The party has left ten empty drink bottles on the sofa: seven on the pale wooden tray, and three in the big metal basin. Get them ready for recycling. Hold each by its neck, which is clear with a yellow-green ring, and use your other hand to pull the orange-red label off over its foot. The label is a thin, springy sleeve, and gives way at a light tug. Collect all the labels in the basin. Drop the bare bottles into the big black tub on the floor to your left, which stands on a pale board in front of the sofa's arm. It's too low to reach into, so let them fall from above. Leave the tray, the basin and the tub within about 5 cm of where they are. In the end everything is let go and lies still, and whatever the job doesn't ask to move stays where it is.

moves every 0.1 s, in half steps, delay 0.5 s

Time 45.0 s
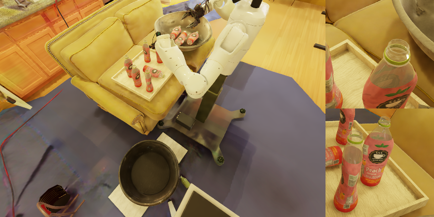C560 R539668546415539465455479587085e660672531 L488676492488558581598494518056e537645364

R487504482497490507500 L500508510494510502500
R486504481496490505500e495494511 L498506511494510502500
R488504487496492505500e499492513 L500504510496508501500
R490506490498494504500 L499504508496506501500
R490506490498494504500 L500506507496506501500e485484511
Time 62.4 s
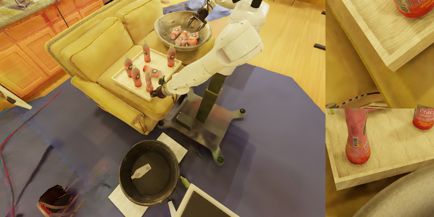C560 R556678544436562455437492578084e674644547 L483704396453581535586534538055e563579353

R483486470494492509500 L520478569509508496500e494498505
R482488471494490509500 L523478572511508495500e492498503
R480488472494492509500 L525480569510510493500
R480490472493492507500 L525480569510510493500
R482490471493492507500 L523478570511508495500
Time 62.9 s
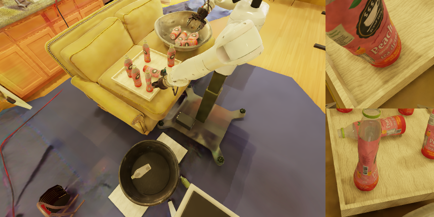C560 R552674537434554448433489574084e673644547 L488699413459579545590527534055e563579353

R480492475493492507500 L523478570512508496500
R479492474490492507500 L525478569509508496500
R479494474490492507500 L525478569509508496500
R479496474490492507500 L525476573512510496500
R479496474490492507500 L527478569511510495500
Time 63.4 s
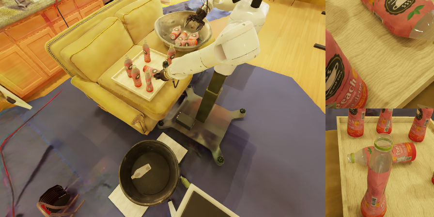C560 R547671530435546440429489569084e670644550 L493695429466577554593519531055e561580352

R477496475489492505500 L526476567511510495500
R477496475489492505500 L526476567512510496500
R477496472489492505500 L526476567512508496500
R477496472486492505500 L526476567512508496500
R477496472486490505500 L526476567510508497500
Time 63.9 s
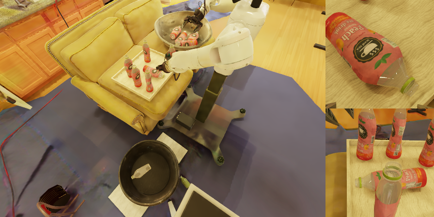C560 R542669523437536432424490565084e665646552 L499690446473573563596513526055e558585351

R477498475486490505500 L527478565510508497500
R475498476486492505500 L528476566512510496500
R475500476486492505500 L528478566512510496500
R487500485492494503500 L516486540508506497500
R488502487494496502500 L512488533506504498500
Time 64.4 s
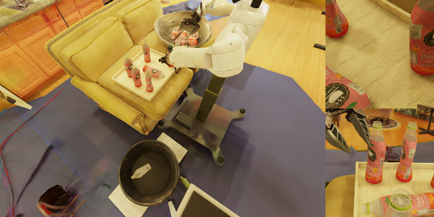C560 R537668516440526425421493561084e658651552 L504685461480568571598508520055e554591350

R485500486492494503500 L513490535506504498500
R486500483491494501500 L516488540506504498500
R491500491 L511494522
R494500492496496501500 L507496520504504499500
R494500492494496502500 L508498521
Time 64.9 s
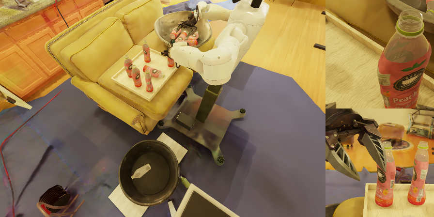C560 R532668511444516418417496556084e649659551 L510681475487561578599503514055e548602350

R491502491e490496507 L507498520503502498500
R494500492496498501500e494490509 L504498516503502500500
R496502495 L503498515503502500500
R496502495497498500500 L505500514
R494500495497498502500 L504500512502502499500
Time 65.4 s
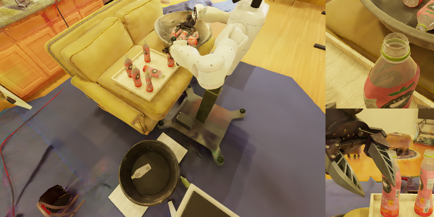C560 R530668508447510416415499553084e645662550 L513680482490558581599501511055e545608350

R495500494 L504498512
L500498507
hold
hold
hold
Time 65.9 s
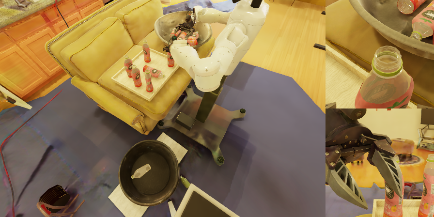C560 R528668506449507415414500552084e644662550 L514679486492556582599500510055e543613351

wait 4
L500510520
L498522538
L498524548
L494524546
L495524548
L495526548
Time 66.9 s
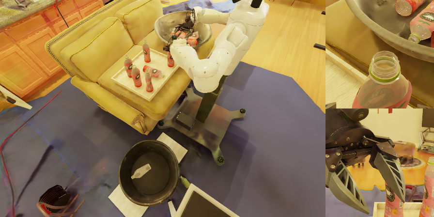C560 R528668506449506414414500551084e643662550 L514680488492557582600500510055e542617352

L497522537
L497518527
L497510512500500500490
L500504503502500499490
L502502499500500500481
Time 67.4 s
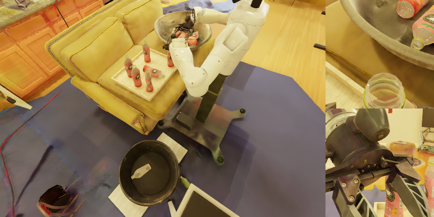C560 R528668506449506414414500551084e643662550 L513686501492556582600501509055e536635360

L503504498499500498481
L502504499499500498481
L502502499500500500481
L502502499500502500481
L502502499500500500481
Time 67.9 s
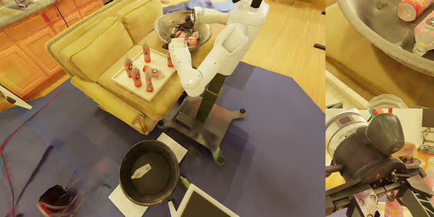C560 R528668506449506414414500551084e643662550 L513688504492556583600500510040e534641364

L499502498500500500490
L500502500500500500490
L500478497502500499490
L498454494505498496490
L488430477517494490490
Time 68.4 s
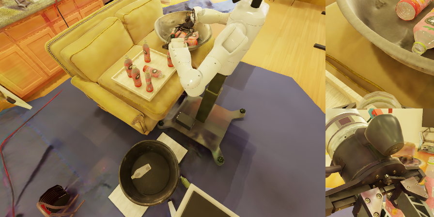C560 R528668506449506414414500551084e643662550 L513688504492556583600500509028e534640364

L482420458527490483490
L481438442528488480490
L488448442528490480490
L495454442528490477490
L499452444528490477490
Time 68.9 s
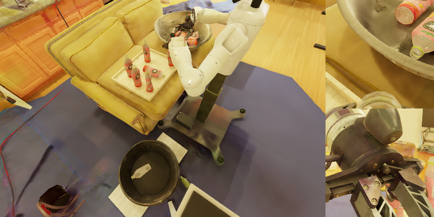C560 R528668506449506414414500551084e643662550 L513682503493553584599496510028e535636362

L503450449528490477490
L505444455528488477490
L507438465527488476490e520432508
L509432474528490477490e519444506
L509444486523494484490
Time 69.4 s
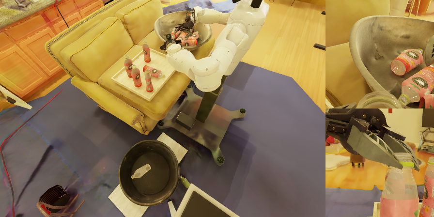C560 R528668506449506414414500551084e643662550 L509666489492530595595474516028e544611351

L507460493515494487490
L503476500508496494490
L504490502
L501496502
L501496502
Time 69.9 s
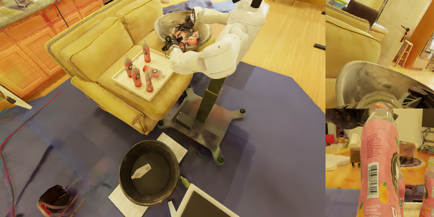C560 R528668506449506414414500551084e643662550 L510649480486506599585450516028e549593351

L501496502
L501496502
L501496502
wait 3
R491502477499498498500
R483504456
R476502443
R472502444499500498500
R477502455
R484502467
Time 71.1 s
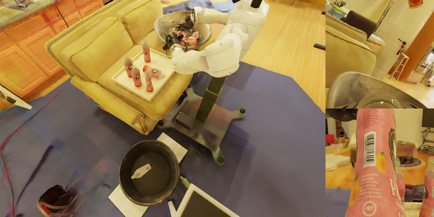C560 R527668505449507414414500551084e642663549 L510646479484503599583447515028e551592351

R491502484499500498490
R498500494499500498490
R500500500500500500481
R500500500500500500481
R500500500500500500481
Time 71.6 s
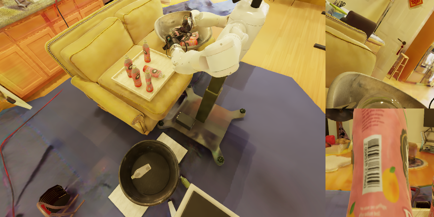C560 R521669493449506414414501551084e638666547 L510646479484503599583447515028e551592351

R500500500500500500481
R500500500500500500481
R502500499500500500481 L497502500
R502500499500500500481 L496502498
R502500499500498500490 L496502498
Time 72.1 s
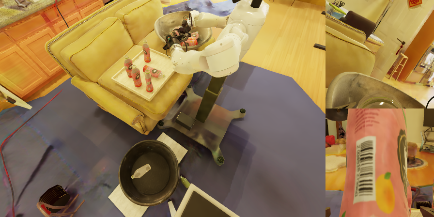C560 R521669492449506414414501551055e637667546 L510646480484503599583447515028e551592351

R502498499500498500490
R505502504500500500490 L493492490
R507508507 L488480484
R511518515 L476460470
R513532525 L464444460
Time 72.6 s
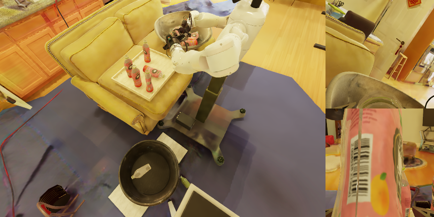C560 R521669492449506414414502551050e638667546 L510646480485503599583447515028e551591351

R510532525 L468454466
R509528523 L471456467
R510528525 L469448461
R509528523500502497490 L473454465
R509526523 L474456467
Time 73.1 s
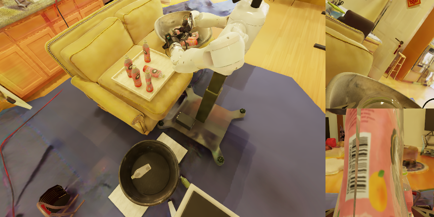C560 R522669493450505414414500550049e638666547 L509641476485504599583446514029e555586352

R510526525500500497481 L475450461
R508524524500502497481 L475456466
R513518535500510493481 L480478455495498506490
R520508542497514490481 L496498444487502507490
R522502548498520487482 L495514432481500508490
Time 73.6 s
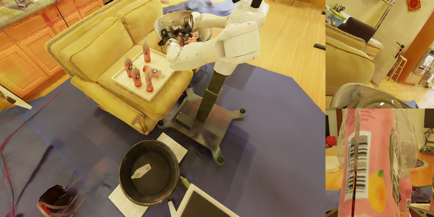C560 R525674497450505414414501550045e641666547 L503629467485503599583446515029e564578353

R518496546497524485484 L498522432480500510490
R519492543496526484486 L502528434478500511490
R517490544496526484491 L501530436478500511490
R517490544497526482491 L502532437480500510490
R517490547497526482491 L502534437480500510490
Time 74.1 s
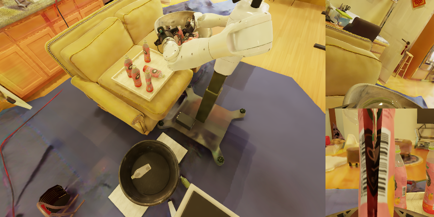C560 R530677505443507418418507557019e649662548 L498624454483510598586452520028e571572355

R515492548497526485490 L503536436480500510490
R512492551497526485490 L503536436480498510490
R511494553497526482490 L502536437480498510490
R510492555498526484490 L503536439480500510490
R506492557498526484490e530500476 L503538439480500510490
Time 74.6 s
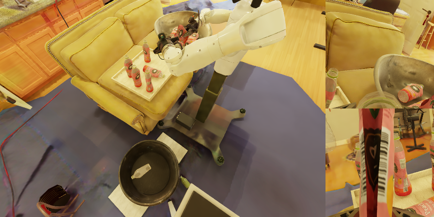C560 R534673516428513432435521573019e664653548 L498632438481527594590465528028e577567358

R505492558497526485490e523510474 L503538436480498510490
R500492562498526487490 L502538437480498507490
R499496560498524487490 L502538437480498507490e510500500
R496498560498524487490 L502540437480498510490e512500499
R494500561498524487490 L500536438483498510490
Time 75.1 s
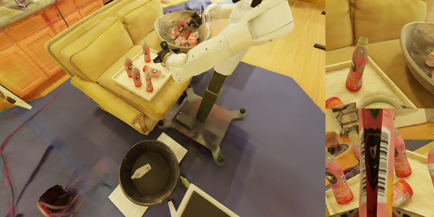C560 R537672528417523449457532584019e674646546 L497641422476541588592481534028e581565360

R492502557498524487490 L501536440481496508490
R490504559499524488490 L500538438481496508490
R486504557499522488490 L503540439480498507490
R485506558499522488490 L503542439482498506490
R484512556501520487490 L501540440483498507490
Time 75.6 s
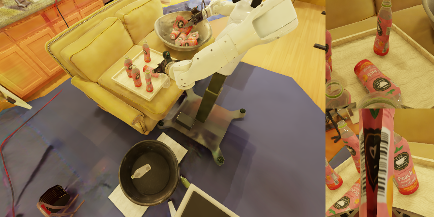C560 R536671542412532466480538590019e676647543 L497650407470553579592495538028e582564361

R484516556501520487490 L501540440483496507490
R481518556499520488490 L501542440482496506490
R480520554499520488490 L504542440482498506490
R480522551499518488490 L502542442483498507490
R478522548500518490490e475476533 L501542440483496507490
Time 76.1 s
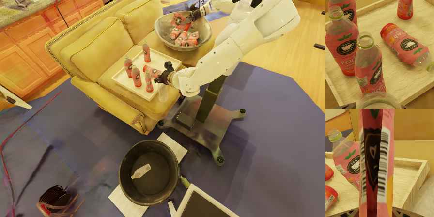C560 R533672555411541483501541591019e674648545 L495659391463562569591510540028e582563362

R476526549502518489490e472476533 L501542440485496506490
R478528548501518487490 L502542442485496506490
R477528546500516490490 L501542440484496504490
R475528545500516490490 L500540441485496506490e506520481
R476532542500516490490 L500540441483496507490e509524479
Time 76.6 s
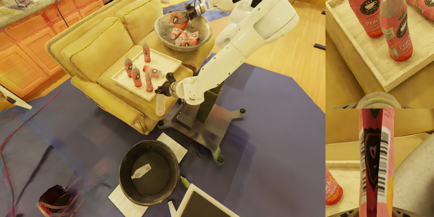C560 R528676566413549495518541589019e668648549 L494668377456568558588523541028e581564361

R472530540501514492490 L498540442485494506490
R472534540503514490490 L497542441485496506490
R472536540503516490490 L497544438485496506490
R474536536501514492490 L500540441485496506490
R475538533501512492490e456512504 L498540442485494506490
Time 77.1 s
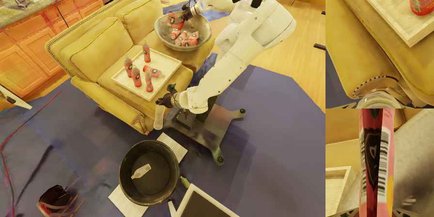C560 R521683578418557509536538585019e658648554 L493679360448573544584537539028e580568357

R474540536501514492490e456510504 L496544439485494506490
R476540532503512493490 L498544442487496507490
R477542529503510493490 L498540442487496507490
R479544530504512492490 L497540441486494505490
R481544526504512492490 L496540444486494505490
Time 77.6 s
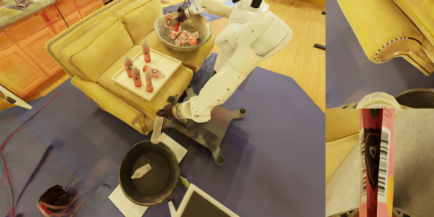C560 R514692586424562519548534581019e646655554 L490688345440574531579548537028e579574353

R486538518503508493490 L499534454488496504490
R490532517502506496490 L500528463491496501490
R498518514 L502518479
R500518507500504497490 L503516483496500501490
R499518508 L500516483496500501490
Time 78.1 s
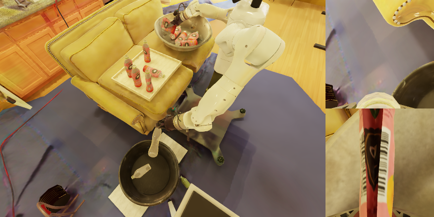C560 R508702592430566527557529577019e637659553 L488697330434572520574558534028e576580349

R499520508502504496490 L500516483496498501490
R501516509 L501514484
R500514507 L503514488497500500490
R501514509 L502512489497500500490
R500514507500504497490 L502512489497500500490
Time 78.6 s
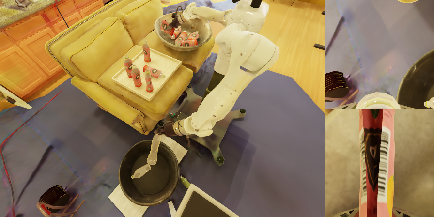C560 R506707593432567530560527576019e633661552 L487702324432572515572562532028e574585347

R500512507 L502512489497500500490
R502508506 L504510495
R503504508 L504506499
R502502506 L504504502
R502502506 L504504502
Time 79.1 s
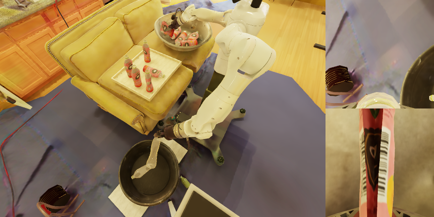C560 R506710594433567531561526575019e632661552 L486704320430571512570564532028e573587346

R504504505 L504506502
R502504503 L504506502
R502502503 L504504502
hold
hold
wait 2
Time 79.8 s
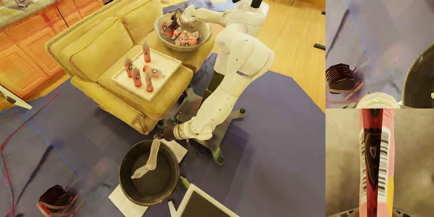C560 R506711594433567532562526574019e631662551 L486704319430571512570564531028e572588346

R500504500502500499540 L500500500500500500528
R500506500502500499540 L500500500500500500528
R499504498500500500540 L498498514502498499519
R499502498498500501536 L494494526505498496500
R506474488508498501523 L488488545509498496500
R512448479519496499510 L489484553509498496500
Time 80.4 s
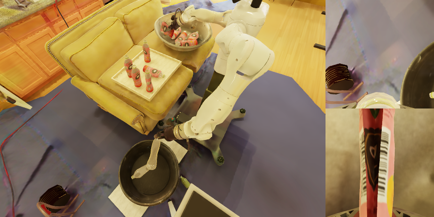C560 R506711595434568533562525574028e631662551 L487705319431571512571564531036e572587346

R507438458524492500500 L489484557509498496500
R502446444524492500500 L490486551509500496500
R501464447517492500500 L492490537508500497500
R498472445517492500500 L492488540508498497500
R498474442521492502500 L492484550509498496500
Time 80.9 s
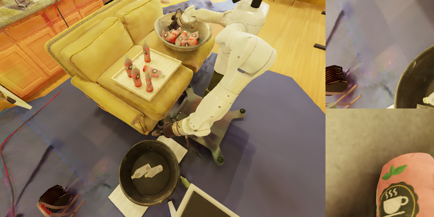C560 R507709594434567535562521575083e632662551 L486704325432573513572560535054e573586347

R491478425521488502500 L490480561511500495500
R492482424521488502500e502522479 L490482559511500495500
R492484424521488505500e502524479 L492482557511500495500
R494488423518488504500 L492482557511500495500
R494490426520488503500 L492480557511500495500e495482511
